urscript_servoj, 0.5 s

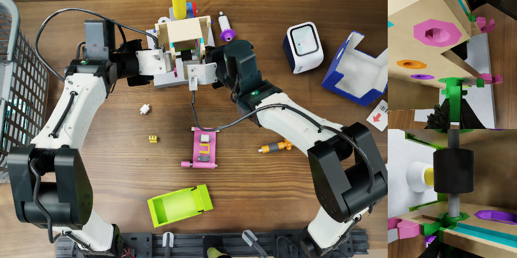R joints 27 109 65 14 -1 -80, 479 -4 150, 77 41 -49, 51 7 86, 14. L joints -4 104 75 -24 37 76, 449 120 169, 45 -64 -62, -86 -13 -49, 7. Camera 44 41 903, 29 0 -96, -2 -100 0
servoj([0.4790, 1.8944, 1.1414, 0.2471, -0.0134, -1.4021]) # right
rq_move(221) # right
servoj([-0.0711, 1.8146, 1.3151, -0.4256, 0.6439, 1.3299]) # left
rq_move(237) # left

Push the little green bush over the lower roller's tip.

servoj([0.4790, 1.8948, 1.1415, 0.2470, -0.0145, -1.4017]) # right
rq_move(255) # right
servoj([-0.0891, 1.8013, 1.2891, -0.3843, 0.6175, 1.3076]) # left
rq_move(255) # left
